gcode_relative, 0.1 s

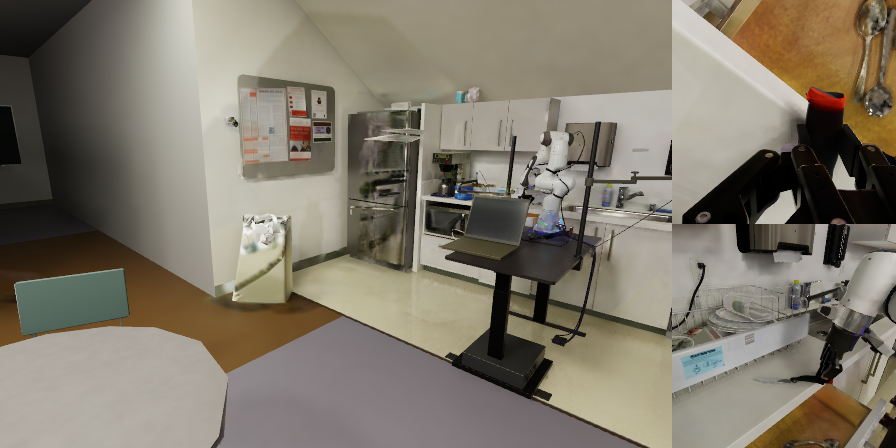R 387 298 17, 17 19 -97, -65 76 3, 27. Camera -3007 -694 587, 71 67 -23, 69 -73 0

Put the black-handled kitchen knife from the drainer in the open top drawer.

G91 G1 X-13.4 Y-1.5 Z3.7 A-0.6 B0.5 C5.0 S0.0
